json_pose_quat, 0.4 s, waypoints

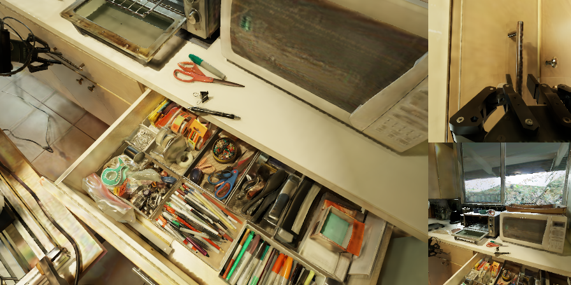R 454 355 120, 74 -31 -59, -64 -9 -76, 30. Camera 312 -543 757, 34 29 -89, 64 -77 0
{"arm": {"position": [0.454, 0.355, 0.120], "rotation": [0.184, -0.613, 0.648, -0.413], "gripper": 0.030}}

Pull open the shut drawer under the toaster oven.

{"arm": {"position": [0.467, 0.353, 0.103], "rotation": [0.179, -0.619, 0.654, -0.396]}}
